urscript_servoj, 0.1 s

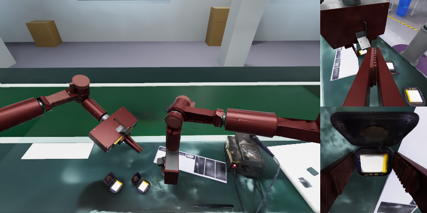R joints 25 91 -9 -66 90 81 -18, 568 -37 13, 0 0 -100, 100 -7 0, 49. L joints -21 68 -1 -60 -147 82 92, 591 86 140, -46 -76 -47, -85 52 -1, 0. Base. Camera 255 0 612, 78 1 -63, 1 -100 0
servoj([0.4298, 1.5886, -0.1496, -1.1600, 1.5629, 1.4099, -0.3132]) # right
rq_move(119) # right
servoj([-0.3639, 1.1880, -0.0222, -1.0419, -2.5676, 1.4271, 1.6006]) # left
rq_move(255) # left
set_base([0.000, 0.000, 0.0000])

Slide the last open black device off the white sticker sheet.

servoj([0.4392, 1.5874, -0.1491, -1.1723, 1.5688, 1.4151, -0.2957]) # right
rq_move(237) # right
set_base([0.000, 0.000, -0.0003])
